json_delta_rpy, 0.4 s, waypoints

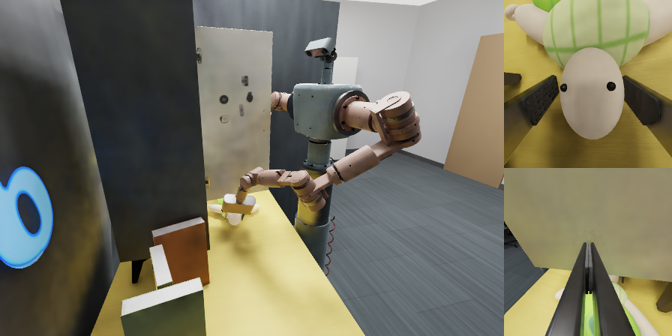R 316 -268 231, -17 96 -21, 98 18 -1, 0. L 379 -150 45, 2 -56 -83, -96 23 -18, 81. Camera 675 925 722, -33 -88 -34, -94 35 0

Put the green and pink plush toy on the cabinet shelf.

{"right": {"position": {"x": 0.0, "y": 0.1, "z": -0.1}}, "left": {"position": {"x": -0.5, "y": -2.0, "z": -2.5}, "rotation": {"roll": 0.0, "pitch": 0.1, "yaw": 0.1}, "grip": 0.22}}
